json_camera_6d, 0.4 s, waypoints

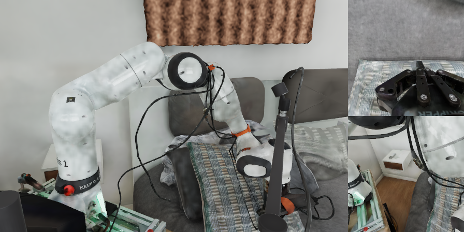R 368 411 931, 8 93 35, -96 17 -22, 0. Camera 830, 0 -94 -33
{"arm": {"position": [0.368, 0.411, 0.931], "rotation": [0.261, 0.318, -0.911, -0.962, 0.166, -0.217], "gripper": 0.000}}

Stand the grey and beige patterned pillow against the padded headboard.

{"arm": {"position": [0.370, 0.460, 0.945], "rotation": [0.264, 0.318, -0.911, -0.961, 0.166, -0.220], "gripper": 0.000}}
